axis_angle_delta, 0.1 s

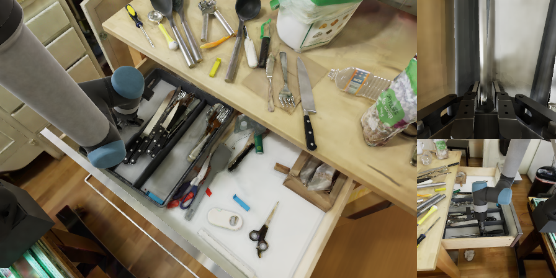R 412 62 59, -8 37 -92, 18 -91 -38, 19. Camera 241 -459 833, 35 29 -89, 65 -76 0

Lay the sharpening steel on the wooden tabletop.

position: 0.0 0.0 0.0; rotation: -0.61 -0.74 -0.27 0.1; gripper: 0.0
